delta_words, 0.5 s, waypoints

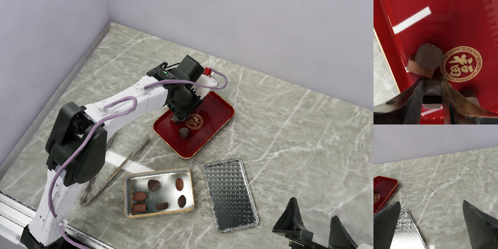R 251 541 42, 37 0 93, 92 18 -36, 89. L -19 754 364, 27 94 21, 62 -1 -79, 26. Camera 773, -1 92 40, 100 1 0

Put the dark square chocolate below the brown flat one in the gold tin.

R right 0 tipaway 0 L right 25 up 104 near 86 tipaway 8 cw 13 tipright 11 close 10
